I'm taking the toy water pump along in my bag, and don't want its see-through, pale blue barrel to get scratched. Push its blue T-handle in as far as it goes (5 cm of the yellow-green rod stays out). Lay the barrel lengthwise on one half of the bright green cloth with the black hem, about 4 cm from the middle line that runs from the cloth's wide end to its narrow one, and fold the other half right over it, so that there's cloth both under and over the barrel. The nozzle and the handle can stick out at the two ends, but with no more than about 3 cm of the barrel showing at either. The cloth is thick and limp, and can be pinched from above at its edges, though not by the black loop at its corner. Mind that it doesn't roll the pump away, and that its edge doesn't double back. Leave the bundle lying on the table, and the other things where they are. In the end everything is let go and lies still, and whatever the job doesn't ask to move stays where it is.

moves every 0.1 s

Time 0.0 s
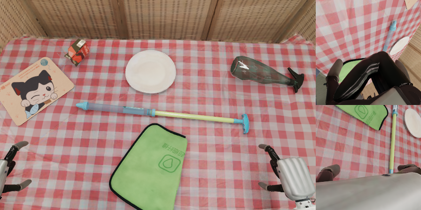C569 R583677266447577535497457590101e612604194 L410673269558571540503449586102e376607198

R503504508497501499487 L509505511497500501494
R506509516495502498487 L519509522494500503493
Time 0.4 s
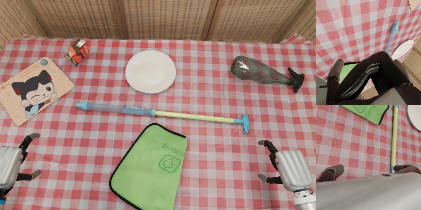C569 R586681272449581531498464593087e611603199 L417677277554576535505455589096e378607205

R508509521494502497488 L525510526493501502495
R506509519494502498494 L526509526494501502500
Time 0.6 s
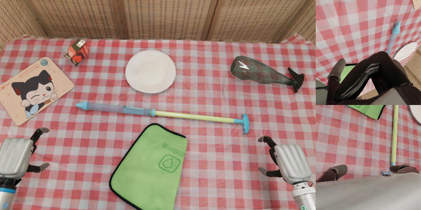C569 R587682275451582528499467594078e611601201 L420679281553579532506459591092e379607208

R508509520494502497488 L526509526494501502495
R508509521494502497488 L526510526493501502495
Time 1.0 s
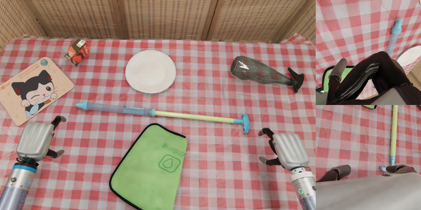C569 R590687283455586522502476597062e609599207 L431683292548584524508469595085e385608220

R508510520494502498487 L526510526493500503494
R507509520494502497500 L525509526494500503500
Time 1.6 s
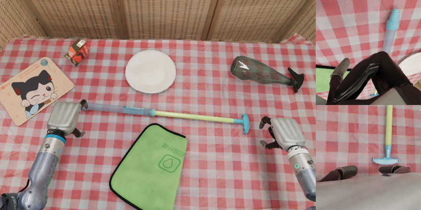C569 R595693295459591512506489599035e604598216 L445690307542590511510483598074e399607236

R507510520494502497487 L526510526493501503495
R506510520494502497495 L525509526494501503500
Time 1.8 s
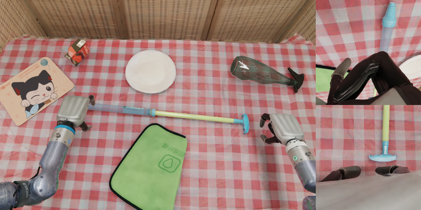C569 R597695297461592509507493600026e603599218 L448692311540591508510487599070e403607239

R506510520494502498489 L526509526494501503495
R507510519494502498488 L525510525494500503494
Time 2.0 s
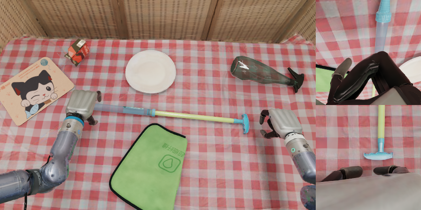C569 R598697302462592505509498600016e600600222 L454694318537593503511493599065e411606244

R508509517495502497495 L523508523495500502500
R505506512497501498500 L517506516496501501500
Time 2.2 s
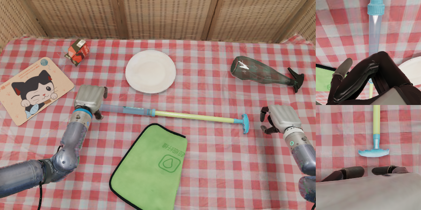C569 R600699305463593503510501600014e598601224 L458696322536593499511496599064e417606246

R503507508497501499500 L510509510
R503509505 L506513506499500501500
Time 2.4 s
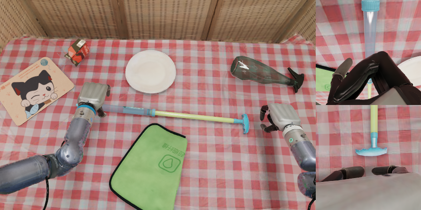C569 R600700307464593501511503599014e597602225 L459698324535593498511497599064e420608247

R502509504498500498500 L505515503
R502507503 L506511503
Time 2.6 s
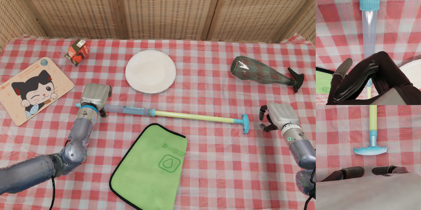C569 R601702307465594500511504599014e596604226 L460700324535594498511498599064e422610247

R501505504 L504509503499500500500
R501504503 L503507502
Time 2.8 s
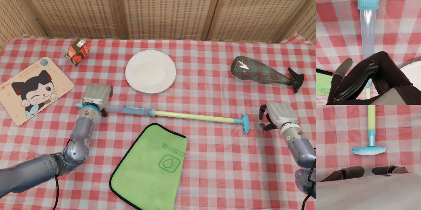C569 R601703308465594500511504599014e595605226 L461702325535594498511499599064e424611247

R501505502499501499500 L503507502499501501500
R501504502 L503507502
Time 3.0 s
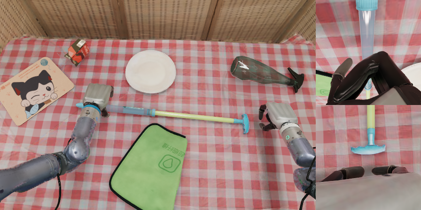C569 R601704308465594500512504599014e594606226 L461703325535594497511499599064e425612247

R501504502 L503506501
R501503502 L502505501
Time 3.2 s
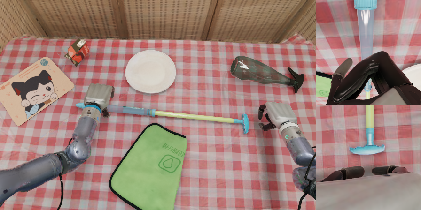C569 R601704309465594500512504599014e594607226 L461704326534594497511499599064e426613246

R501502501 L502503501
L502501500
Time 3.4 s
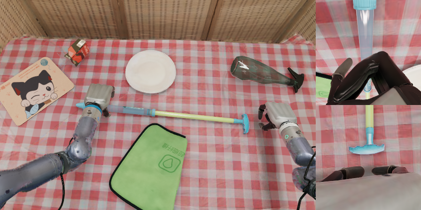C569 R601705309465594500512505599014e594607226 L462705326534594497511499599064e426614246

hold
hold
L501507500499500500500
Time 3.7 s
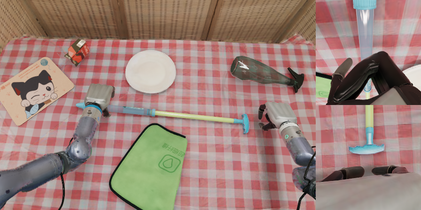C569 R601705309465594500512505599013e594607227 L462705326534594496511500599064e427614246

L501512500
L501510499
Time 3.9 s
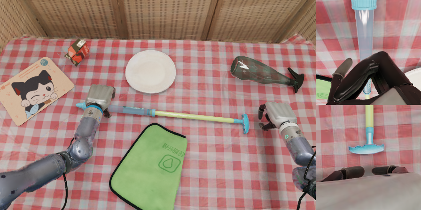C569 R601705309466594500512505599013e594607227 L462707326534594496512500599064e428616246

L500509499
L499509499
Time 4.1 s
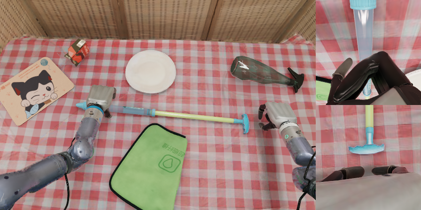C569 R601705309466594500512505599013e594607227 L462709326534594496512500599064e429617245

L499509498
L499507499
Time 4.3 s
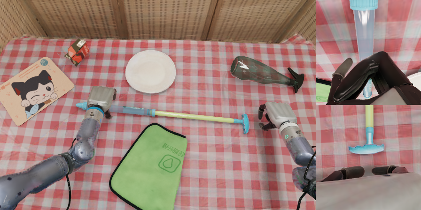C569 R601705309466594500512505599013e594607227 L462710326534594496512500599064e429618245

L499507500
L499507499
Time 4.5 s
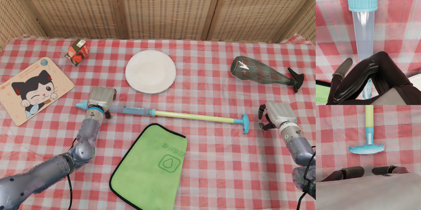C569 R601705309466594500512505599013e594607227 L462711326534594496512500599064e430619244

L499506499
L499505499
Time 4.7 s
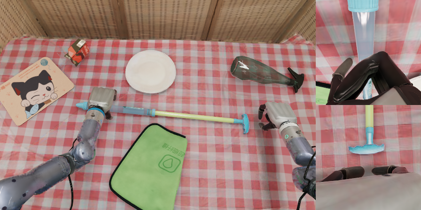C569 R601705309466594500512505599013e594607227 L462712326534594496512500599064e431620244

L499504499
L499503499499500500460
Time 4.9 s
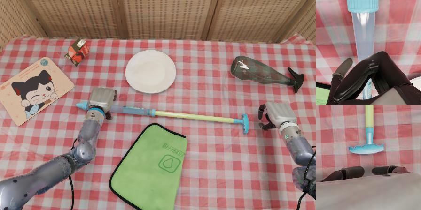C569 R601705309466594500512505599013e594607227 L462713326534594496512500599050e431621244

L499502499499500500460
L499501500500500500466
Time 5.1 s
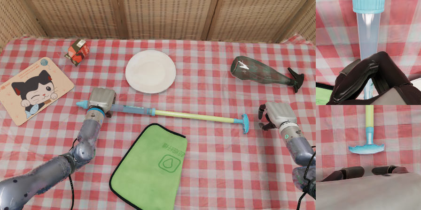C569 R601705309466594500512505599013e594607227 L462713326534594495512501599022e431621244

L499501500500500500482
L499501500500500500483
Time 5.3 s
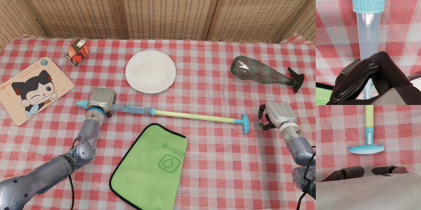C569 R601705309466594500512505599013e594607227 L462713326534594495512500599022e431621244

L499501500500499500483
hold
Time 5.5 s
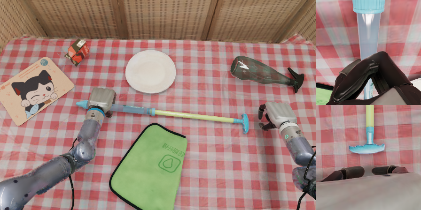C569 R601705309466594500512505599013e594607227 L462713326534594496511500599022e431621244

hold
hold
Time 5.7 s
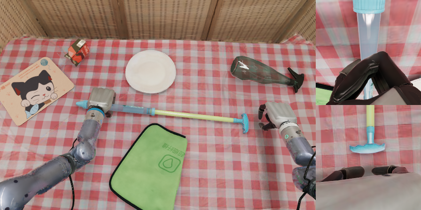C569 R601705309466594500512505599013e593608227 L462713326534594496511500599022e431621244

hold
R496514501499500500500 L500498499
R491528502 L500496499
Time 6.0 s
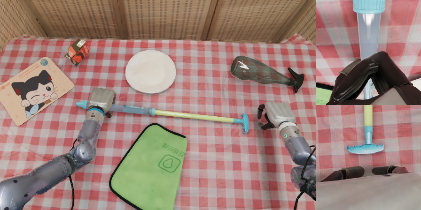C569 R600708310465594500512505599013e592611227 L462713325534594495511501599022e431621244

R482526501 L500496500
R476516502 L498497502
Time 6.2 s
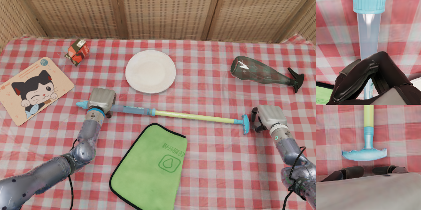C569 R598713309467594498511506599013e589615227 L462713325534594495511501599022e430620244

R468505505 L499498502
R461504503 L499499502
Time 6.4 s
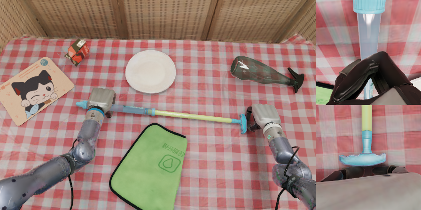C569 R592714311468595499512505599013e587615229 L462713325534594496511501599022e430620244

R456502503499501504500 L503499501
R457500504500501503500 L508499500
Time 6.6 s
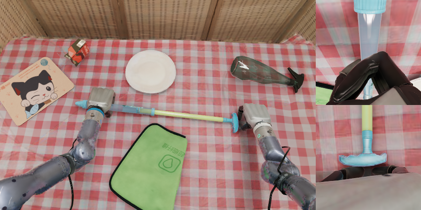C569 R584714312467594498512506599013e585614231 L462713325534594496511501599022e431620244

R468499503 L509499500
R468500502 L510499500
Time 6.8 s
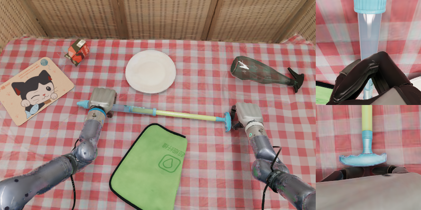C569 R578714312466594499513506599013e582614233 L463713325534594496511501599022e432620244

R466500503 L510499499
R469500502 L509499499
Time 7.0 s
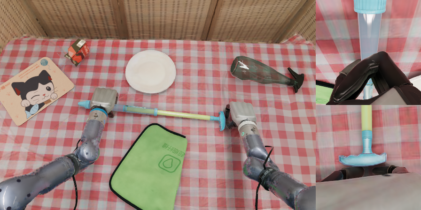C569 R572714313466594499513506599013e579613235 L464712325534594496511501599022e433620244

R469500502 L510499499
R467500503 L511499499
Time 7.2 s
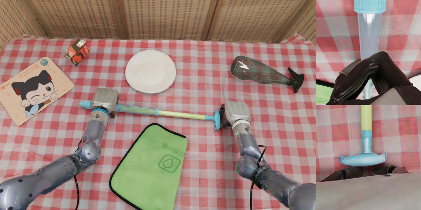C569 R569714314466594499513506599013e577613236 L465712325534594496510501599022e433620244

R468500502 L510499500
R470500502 L510500500
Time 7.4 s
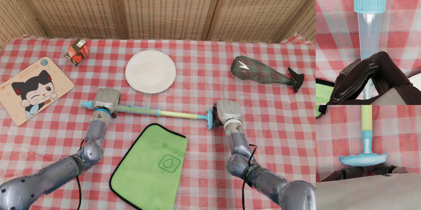C569 R561714315466594499513506599013e573613238 L467712325534594496511501599022e434620244

R472500502 L510500500
R470500502 L509499499
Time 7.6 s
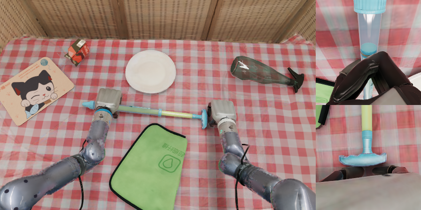C569 R555714315466594499512506599013e570613239 L468713325534594496511501599022e435621244

R482500501 L506499500
R486500501 L506499500
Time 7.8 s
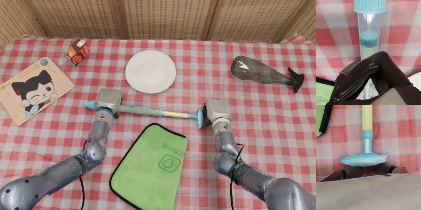C569 R552714315466594499512506599013e567614240 L469713325534594496511501599022e436621244

R487500502 L506499500
R485500501 L506499500
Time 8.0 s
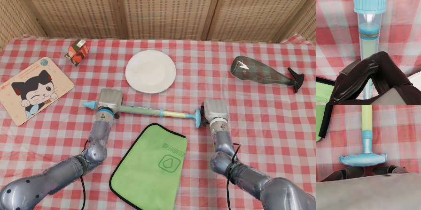C569 R550714316466594499512506599013e566614240 L470713325534594496511501599022e436621244

R488499501 L506499500
R490499501 L505499500
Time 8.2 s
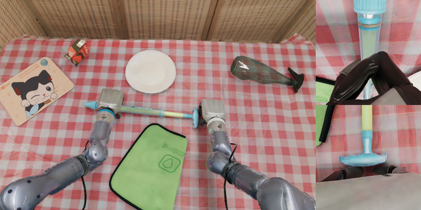C569 R548714316466594499512506599013e564614241 L470713324534594496511501599022e437621244

R491500501 L504499500
R491500501 L504499501
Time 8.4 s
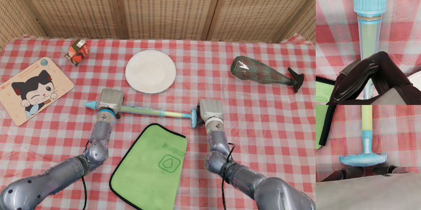C569 R547714316466594499512506599013e563614241 L470713324534594496511501599022e437621244

R492499501 L505499501
R491499501 L505498500
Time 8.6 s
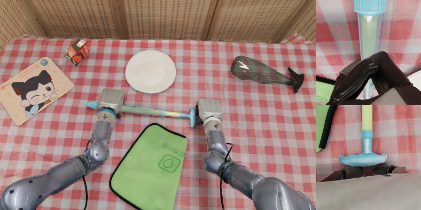C569 R545714316466594499512506599013e562614241 L471713324534594496511501599022e437621244

R494500501 L503499500
R496500501 L503499501
